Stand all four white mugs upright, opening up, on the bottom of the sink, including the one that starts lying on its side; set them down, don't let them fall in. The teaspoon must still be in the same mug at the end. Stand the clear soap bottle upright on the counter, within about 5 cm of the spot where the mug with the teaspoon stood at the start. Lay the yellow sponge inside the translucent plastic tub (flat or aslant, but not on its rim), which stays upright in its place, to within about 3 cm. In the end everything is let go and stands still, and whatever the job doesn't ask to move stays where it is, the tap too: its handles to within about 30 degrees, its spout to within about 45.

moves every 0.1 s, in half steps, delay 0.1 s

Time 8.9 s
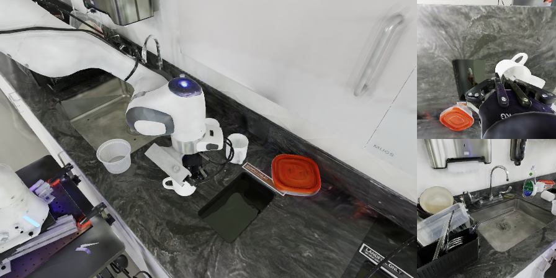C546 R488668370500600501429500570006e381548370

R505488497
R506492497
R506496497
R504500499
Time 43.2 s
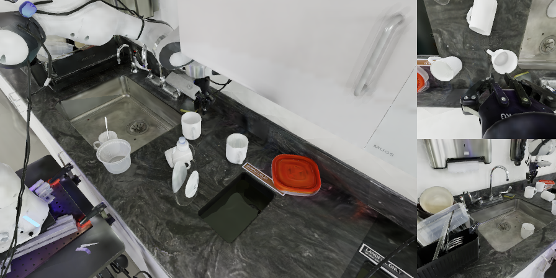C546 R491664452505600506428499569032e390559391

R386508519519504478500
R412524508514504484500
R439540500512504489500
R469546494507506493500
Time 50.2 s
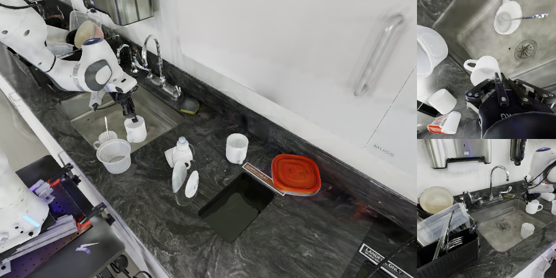C546 R423685458521598501483502599006e364545384

R437576457506522501494
R440578455506520501494
R448578454506518503494
R453574459504516503494
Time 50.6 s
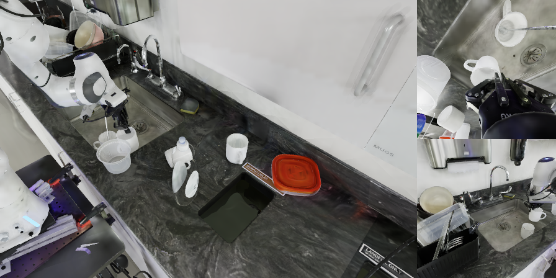C546 R416696452522598500494502600006e365547387

R464558469504512503494
R472552480504508503494
R479546489504504503494
R483542494
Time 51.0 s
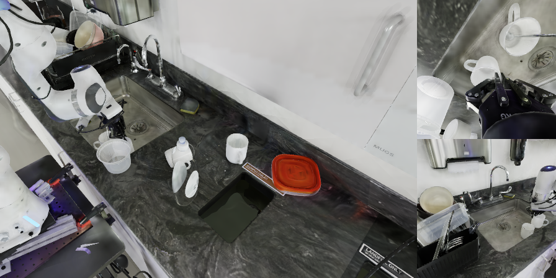C546 R413704448522598498499502600006e367549392

R486532496
R488530500
R492526503
R491524505
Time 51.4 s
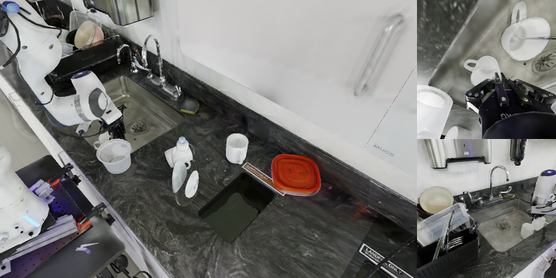C546 R412709447522598498500502600006e369551395

R492524503
R490520503
R490520503
R490520503
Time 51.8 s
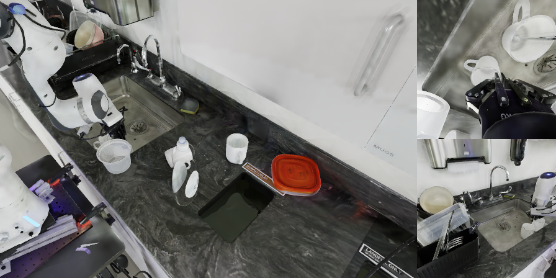C546 R412711447522598498500502600006e370553398

R490516503
R490512503
R490508503
R490504501
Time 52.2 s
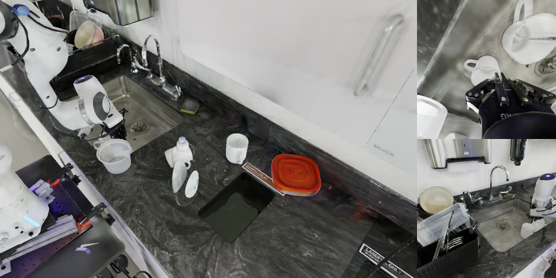C546 R412713447522598498500502600006e370554400

R490504501
R490504499
R490504497
R490504497
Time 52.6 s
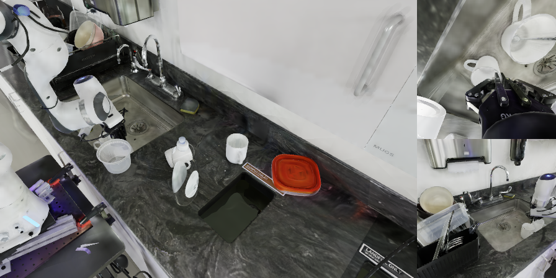C546 R412713448522598499499501600006e370554400

R488504496
R490504497
R491504495
R491504495
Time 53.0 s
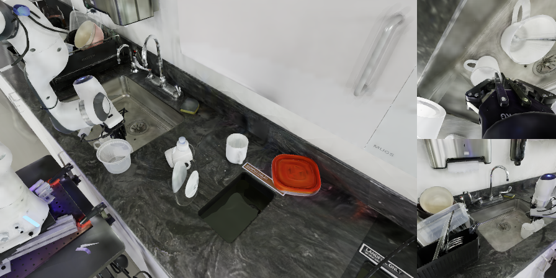C546 R412713448522598500499500600007e370554400

R493504495
R493504495
R495504493
R495504493
R495504493
R495504493
R497504494500502502526
R497504494500502502526
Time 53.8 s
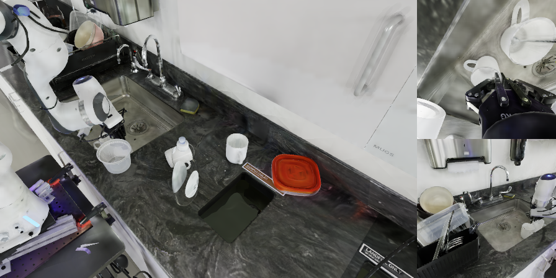C546 R411713448521598501499500600008e370554400

R497504494500502502524
R508496503500500498515
R517490510500500498506
R516488512
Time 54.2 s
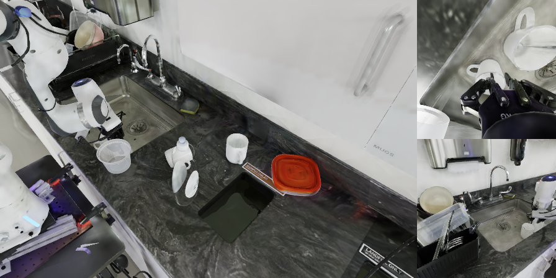C546 R409715446520598500500500600032e370554401

R516490512
R513492508
R510494501
R505496497
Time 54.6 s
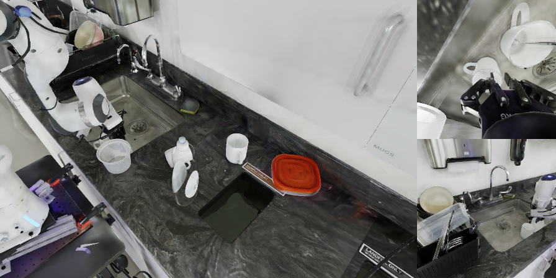C546 R410714448520598501500499600032e370554401

R503498494
R501498494
R499454496
R496410499
